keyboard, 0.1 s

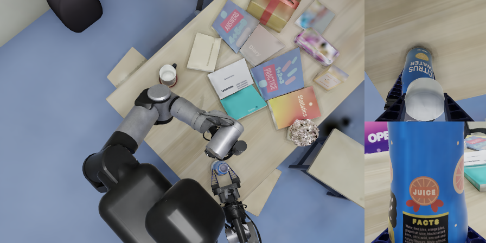R 167 1342 -14, -29 9 95, 96 0 29, 63. L 150 1193 57, 4 100 -5, 89 -2 46, 40. Camera 1423, 0 99 14, 100 0 0

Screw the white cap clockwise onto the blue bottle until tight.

R> x3 L> d5 r11 s24 q4 j1 x40
